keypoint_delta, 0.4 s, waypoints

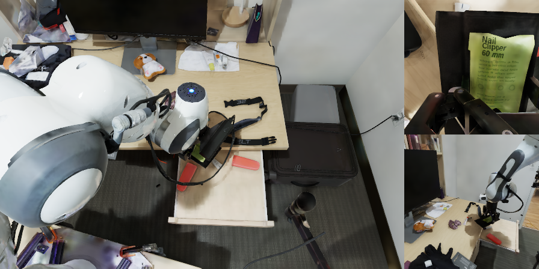R -28 857 371, -1 100 -2, -56 -2 -83, 67. Camera 928, 0 89 45, 100 0 0

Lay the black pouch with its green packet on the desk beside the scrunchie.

R380492607494499455509502552
